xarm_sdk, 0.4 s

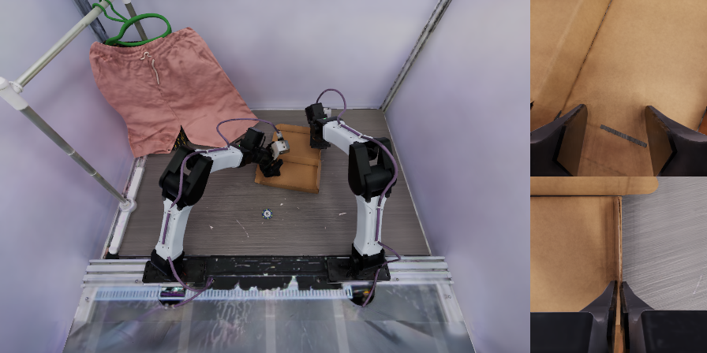R 487 -235 50, 51 -27 -82, -21 -96 19, 1. L 403 -51 21, 16 -78 -61, -98 -22 2, 55. Camera -116 -7 855, 49 1 -87, -1 -100 -1
right.set_servo_cartesian([486.7, -235.3, 50.4, 167.3, -33.0, -5.3])
right.set_gripper_position(12)
left.set_servo_cartesian([402.7, -51.0, 21.3, 177.7, -52.5, -75.5])
left.set_gripper_position(518)

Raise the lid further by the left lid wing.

right.set_servo_cartesian([471.7, -233.7, 61.3, 166.2, -36.5, -5.4])
right.set_gripper_position(0)
left.set_servo_cartesian([392.2, -48.0, 8.0, 173.5, -50.7, -72.6])
left.set_gripper_position(516)
